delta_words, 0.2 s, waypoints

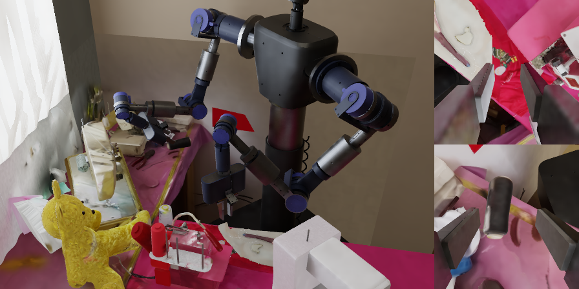R -217 1260 1904, 56 68 47, 42 26 -87, 53. L 30 1153 1266, 5 100 -7, -83 0 -56, 25. Camera 1359, 0 56 83, 100 0 0

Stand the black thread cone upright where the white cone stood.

R left 7 down 3 away 16 tipaway 2 cw 4 open 5 L right 0 tipaway 0 close 1
